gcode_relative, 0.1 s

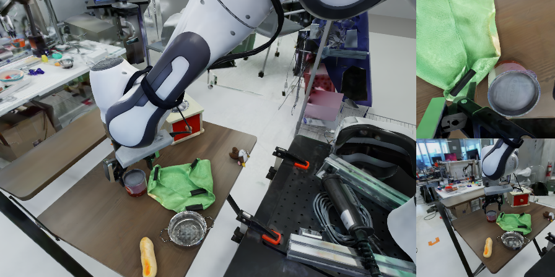R 671 178 68, -2 0 -100, 25 97 0, 88. Camera 231 478 630, 41 -64 -65, -84 -54 0

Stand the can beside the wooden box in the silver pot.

G91 G1 X0.3 Y0.0 Z-3.0 A0.0 B0.0 C0.0 S87.2
